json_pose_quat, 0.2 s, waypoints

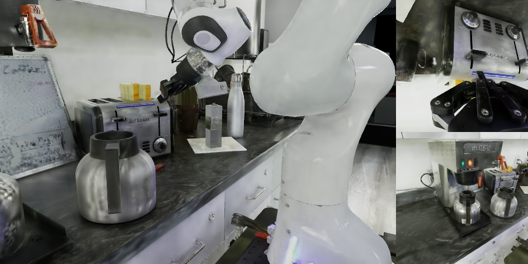R 500 -195 200, 78 1 -62, 0 100 1, 0. Camera -99 511 313, 54 -81 -23, -83 -55 0
{"arm": {"position": [0.500, -0.195, 0.200], "rotation": [0.434, 0.004, 0.901, 0.006], "gripper": 0.000}}

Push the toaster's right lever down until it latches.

{"arm": {"position": [0.494, -0.193, 0.197], "rotation": [0.438, -0.001, 0.899, 0.001]}}
